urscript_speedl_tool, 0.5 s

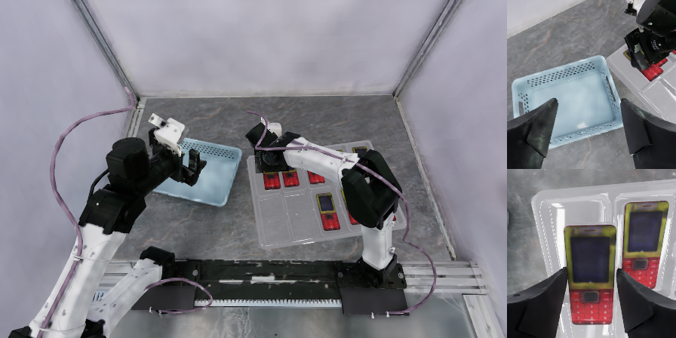R 38 788 457, -3 86 50, 100 0 5, 58. L -184 568 368, 45 36 82, 86 8 -51, 80. Camera 857, -2 87 50, 100 3 0

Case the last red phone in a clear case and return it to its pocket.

speedl(in_tool([0.010, -0.021, 0.028, 0.01, -0.01, -0.02]), a=5) # right
rq_move(120) # right
speedl(in_tool([0.000, 0.000, 0.000, 0.00, 0.00, 0.00]), a=5) # left
rq_move(23) # left
